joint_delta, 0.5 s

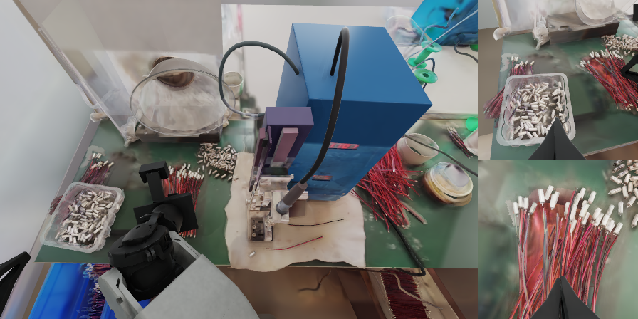R joints -8 -7 44 94 -48 -47 -50, 521 93 41, 58 13 -80, 22 -97 0, 1. L joints -38 16 9 -127 12 27 12, 401 276 146, 87 -21 -45, -24 -97 -1, 0. Camera 394 -43 478, 47 -2 -88, -1 -100 2

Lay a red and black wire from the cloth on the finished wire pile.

R501500499504500498499524
